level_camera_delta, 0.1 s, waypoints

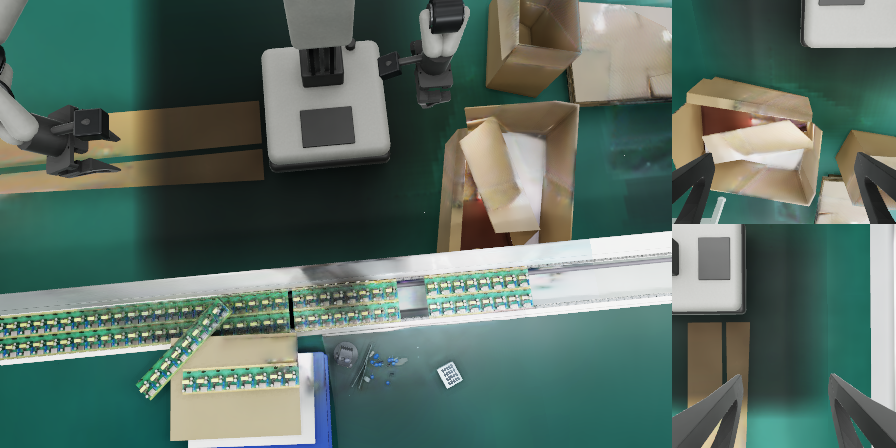R -399 674 237, 46 89 5, 10 1 -100, 54. L 193 803 439, 1 100 0, -9 0 100, 89. Base. Camera 919, 0 99 16, 100 0 0

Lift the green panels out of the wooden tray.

R500500500500500500499 L499500499500500500499 B519497500
